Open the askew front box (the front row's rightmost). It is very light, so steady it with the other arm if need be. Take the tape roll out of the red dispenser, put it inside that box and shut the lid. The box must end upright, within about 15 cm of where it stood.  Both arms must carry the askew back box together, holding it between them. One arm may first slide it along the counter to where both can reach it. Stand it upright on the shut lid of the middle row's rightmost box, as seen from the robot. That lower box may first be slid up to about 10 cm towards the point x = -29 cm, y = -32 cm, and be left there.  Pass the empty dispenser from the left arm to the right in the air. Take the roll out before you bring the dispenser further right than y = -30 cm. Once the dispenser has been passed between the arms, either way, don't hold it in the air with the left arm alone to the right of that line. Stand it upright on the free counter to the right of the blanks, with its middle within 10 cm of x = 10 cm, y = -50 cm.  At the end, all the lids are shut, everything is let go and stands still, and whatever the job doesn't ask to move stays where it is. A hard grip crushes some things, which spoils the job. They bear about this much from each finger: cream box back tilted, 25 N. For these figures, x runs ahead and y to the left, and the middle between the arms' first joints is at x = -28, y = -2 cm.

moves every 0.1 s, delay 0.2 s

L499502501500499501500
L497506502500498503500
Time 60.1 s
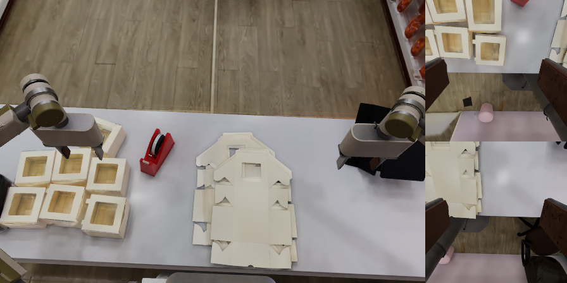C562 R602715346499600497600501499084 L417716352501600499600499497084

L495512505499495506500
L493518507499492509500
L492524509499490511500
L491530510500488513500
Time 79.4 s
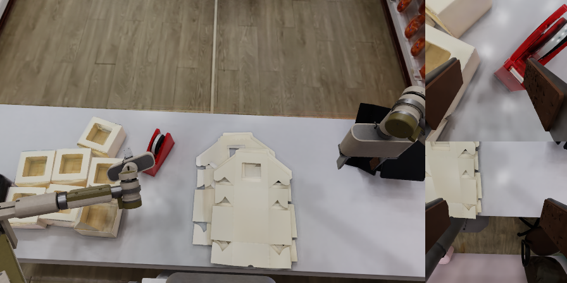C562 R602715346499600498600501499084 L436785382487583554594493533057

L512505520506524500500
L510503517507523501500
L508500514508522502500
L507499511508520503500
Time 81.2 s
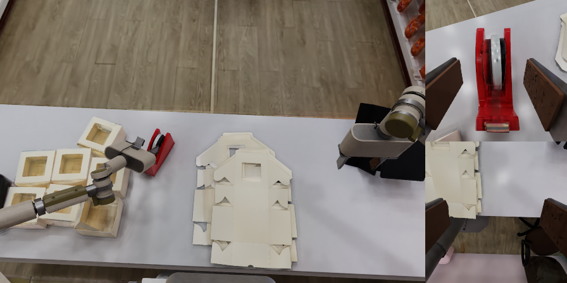C562 R602715346499600498600501499084 L448787397531569566590500457057

L504508507500498500500
L503509505
L503509503
L502510502
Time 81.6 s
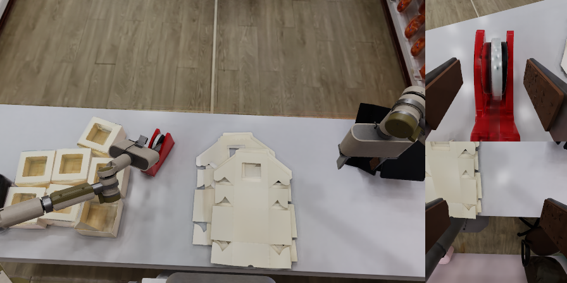C562 R602715346499600498600501499084 L449790401529569567592500460057

L500510501
L500510500
L501510500
L501510501
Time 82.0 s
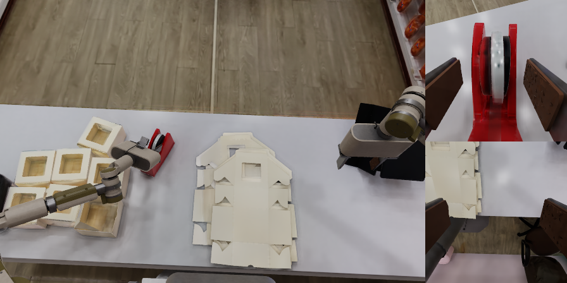C562 R602715346499600498600501499084 L449794401528569567592500461057

L501510501
L501510501
L501509503
L502507504
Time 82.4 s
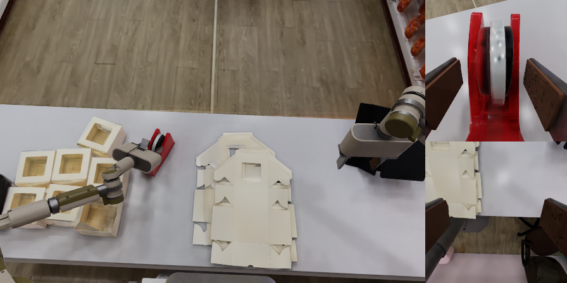C562 R602715346499600498600501499084 L450798402528569567592500461057

L502503503500500500461
L501501501500500500461
L500500500500500500482
L500500500500500500490
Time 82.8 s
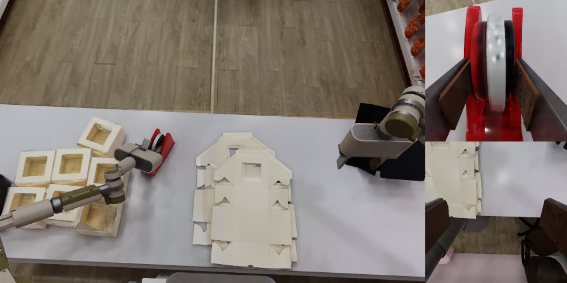C562 R602715346499600498600501499084 L450800403529569567592500461033

L500500500500500500490
L500500500500500500490
L500495500
L500489500
L500484500
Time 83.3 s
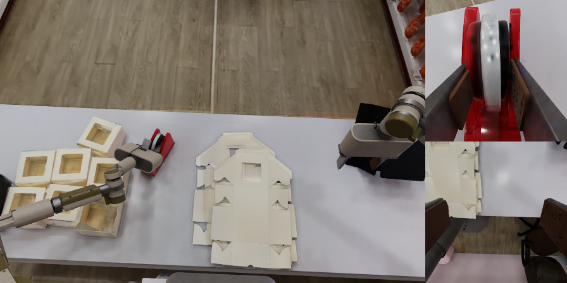C562 R602715346499600498600501499084 L451800403529569567592500461029

L500482500
L500472500
L500463501
L505465499500496500490
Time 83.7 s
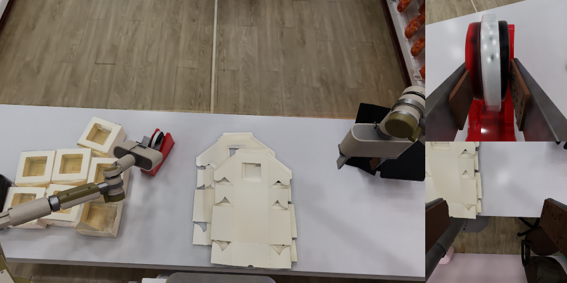C562 R602715346499600498600501499084 L451793403529569566592500461029

L511470496499492501490
L520465493497488501490
L525456491496485501490
L530452490497486502490
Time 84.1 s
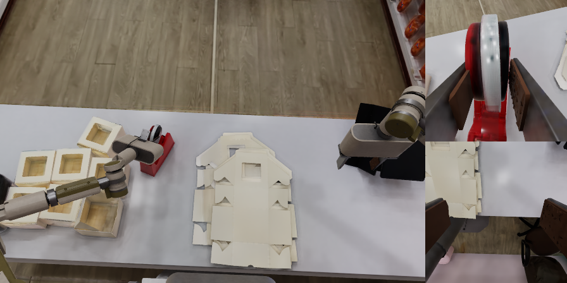C562 R602715346499600498600501499084 L452780402521571568595501470028

L530453491497486502490
L525461493497488501490
L520468494498491501490
L511483497499496501490
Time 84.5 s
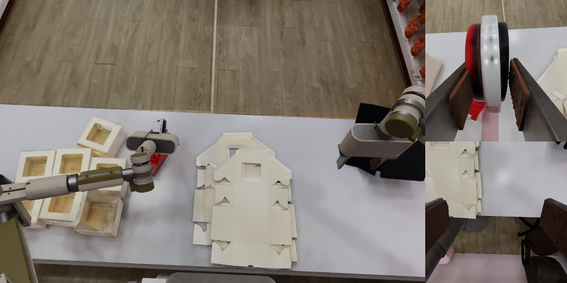C562 R602715346499600498600501499084 L462762397503575566600502492028

L506494500
hold
hold
hold
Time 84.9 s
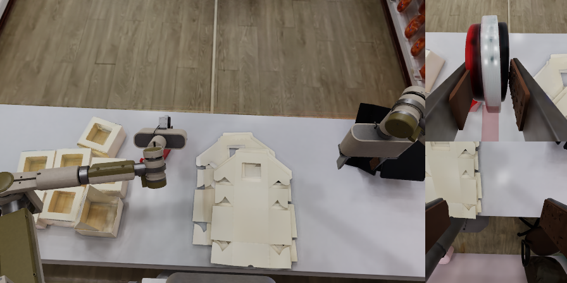C562 R602715346499600498600501499084 L466755396499576565600503498028

L498502499499498499490
L494507496497495498490
L488513492495490498490
L482519487492485497490
L478524481490482496490
L474526476489478497490
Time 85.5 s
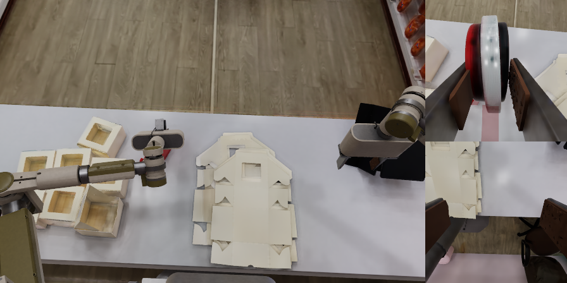C562 R602715346499600498600501499084 L462759394493580560600501510028

L472527471488475497490
L471526467488473498490
L470524462488471500490
L471521457488469502490
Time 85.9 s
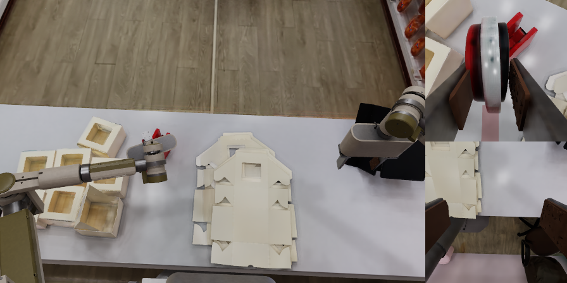C562 R602715346499600498600501499084 L450770383479589541590501543028

L472517455488469504490
L473512454488471506490
L476506454489472507490
L479502456490474508490
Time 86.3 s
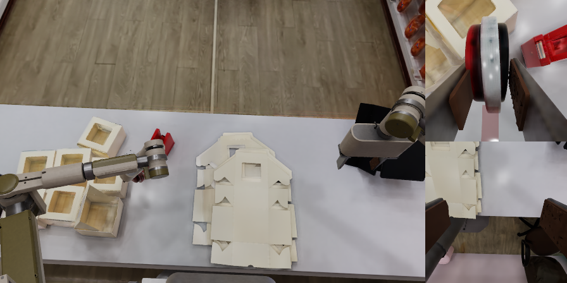C562 R602715346499600498600501499084 L436779365462592511561516578028

L481498459491476510490
L484495463492479511490
L487493468494482510490
L489492473495485509490
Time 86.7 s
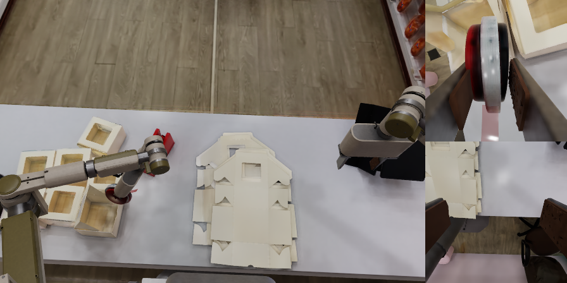C562 R602715346499600498600501499084 L426779346451585481524534591028

L491493479495489507490
L495494485497492505490
L497496491498495504490
L499499497
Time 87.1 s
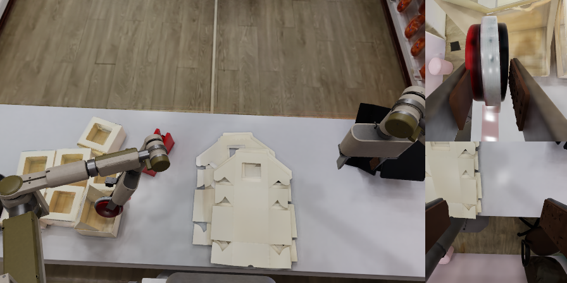C562 R602715346499600498600501499084 L422776336446577465500541591028

hold
hold
hold
hold
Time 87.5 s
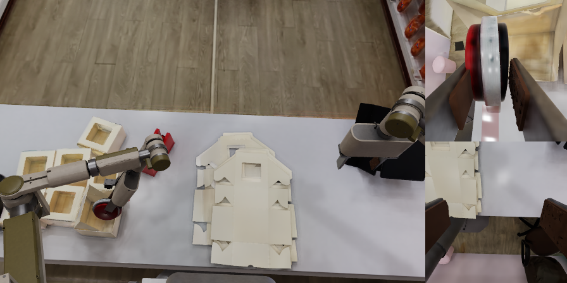C562 R602715346499600498600501499084 L421775334445575463496542590028

L496504499500501500490
L491508499
L490510498500502500490
L492508498
L493508498
L491509498501501500490
